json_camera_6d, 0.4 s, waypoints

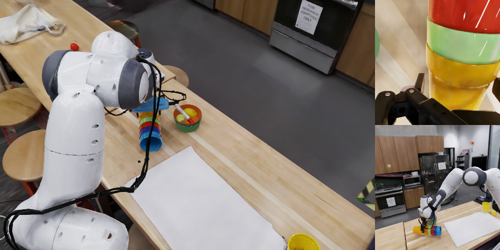R -163 -43 1310, -3 58 81, -99 11 -11, 88. Camera 972, 0 -69 -72
{"arm": {"position": [-0.163, -0.043, 1.310], "rotation": [0.150, 0.807, -0.572, -0.988, 0.106, -0.109], "gripper": 0.088}}

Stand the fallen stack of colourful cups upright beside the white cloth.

{"arm": {"position": [-0.166, -0.031, 1.333], "rotation": [0.141, 0.807, -0.574, -0.990, 0.102, -0.099], "gripper": 0.088}}
